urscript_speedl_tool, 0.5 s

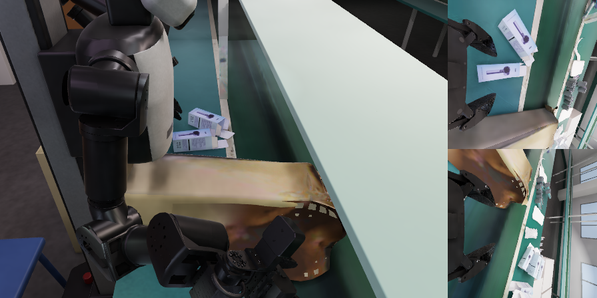R 175 601 380, 72 59 36, 44 1 -90, 92. L -166 686 1168, 61 78 -14, 8 -24 -97, 92. Camera 818, 0 58 81, 100 0 0

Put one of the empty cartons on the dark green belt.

speedl(in_tool([0.000, 0.000, 0.000, 0.00, 0.00, 0.00]), a=5) # right
rq_move(0) # right
speedl(in_tool([-0.035, -0.016, -0.018, 0.10, -0.08, -0.15]), a=5) # left
rq_move(0) # left
